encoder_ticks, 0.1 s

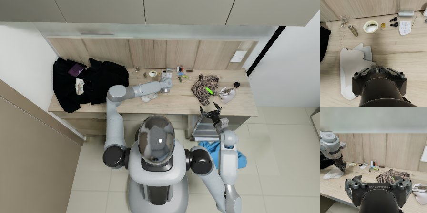R joints -98 59 72 134 42 -32 -23, 415 -329 201, 92 25 -28, 27 -96 2, 101. L joints 149 81 -102 -69 -151 18 -74, 638 24 28, 41 22 -89, 8 -98 -20, 9. Camera -154 -16 1257, 46 1 -89, 2 -100 0
931,2721,2872,3574,2530,1683,1784,101,3739,2975,886,1259,329,2251,1208,9

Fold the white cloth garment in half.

931,2721,2872,3574,2530,1683,1784,101,3737,2976,883,1262,332,2251,1212,0
